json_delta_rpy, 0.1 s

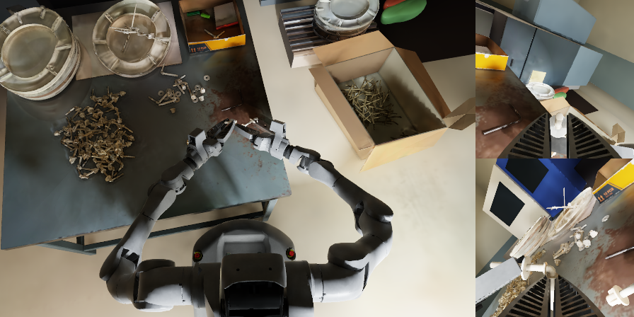R 611 33 119, 53 83 -18, 49 -47 -73, 5. L 605 57 166, 77 -59 -23, -49 -79 38, 21. Camera 4 30 1389, 34 0 -94, -2 -100 0

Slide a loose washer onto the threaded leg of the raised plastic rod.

{"right": {"grip": 0.00}, "left": {"position": {"x": 1.5, "y": -1.3, "z": -2.2}, "grip": 0.14}}
